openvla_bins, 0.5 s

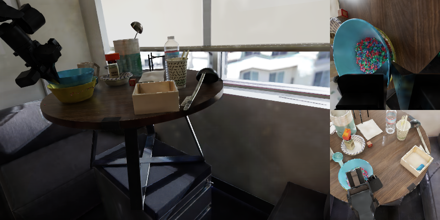R -367 -100 681, 33 63 70, -10 76 -64, 3. Camera 226, -8 -92 -37

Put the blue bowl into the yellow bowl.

128 126 127 126 128 124 58
